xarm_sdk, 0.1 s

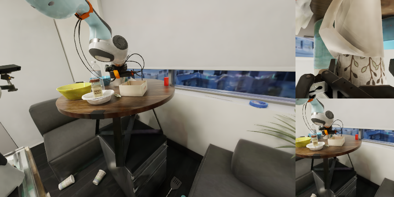R 649 116 112, 44 78 -45, -87 50 1, 87. Camera 152 -548 190, 75 56 -36, 58 -81 -5
arm.set_servo_cartesian([649.4, 115.9, 112.3, 178.1, 63.2, -121.7])
arm.set_gripper_position(842)

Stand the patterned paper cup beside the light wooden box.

arm.set_servo_cartesian([657.6, 114.6, 117.1, 179.1, 64.1, -121.3])
arm.set_gripper_position(779)
